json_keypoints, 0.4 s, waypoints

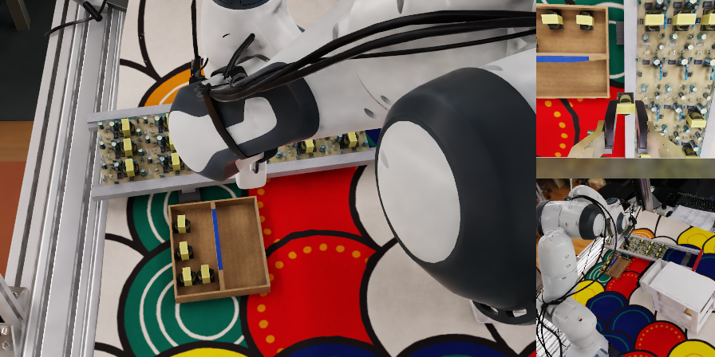R 538 215 104, 6 2 -100, 99 14 7, 17. Camera -7 207 892, 54 -3 -84, -2 -100 2
{"arm": {"points": [530.7, 213.1, 223.3, 520.1, 212.6, 102.3, 556.7, 217.8, 104.8]}}

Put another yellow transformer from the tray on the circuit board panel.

{"arm": {"points": [580.0, 188.6, 220.1, 576.0, 188.5, 99.2, 606.3, 193.1, 102.1]}}
